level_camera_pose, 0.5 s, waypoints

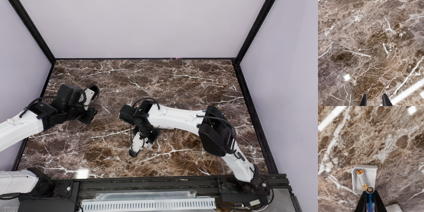R -34 795 311, 1 100 0, -84 1 55, 9. L -268 702 401, 27 81 51, 88 0 -47, 20. Camera 838, 2 85 53, 100 -2 0
R492699328501600500416501555009 L433676350527581551588500453020

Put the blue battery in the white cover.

R490698326500600500414500552000
